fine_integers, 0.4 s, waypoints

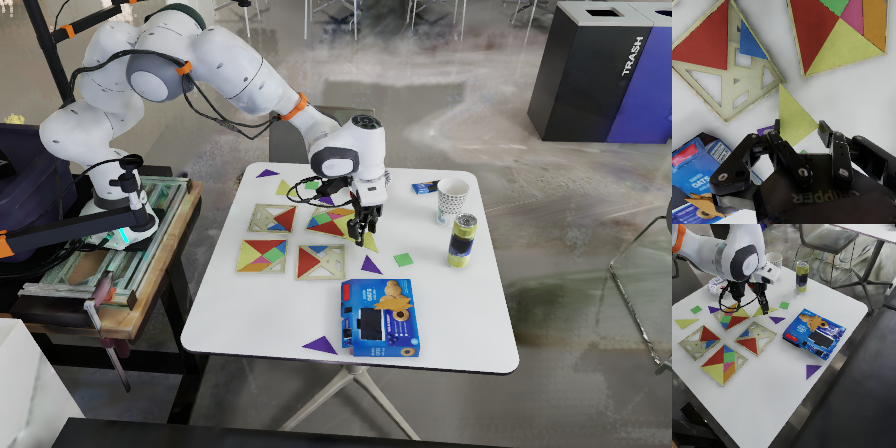R 650 -14 50, 3 0 -100, 50 86 1, 59. Camera 650 -979 920, -6 76 -65, 100 8 0
65016,-1366,4987,8110,30044,100,5857

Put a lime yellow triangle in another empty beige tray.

55761,-8789,4458,-510,29810,214,5570
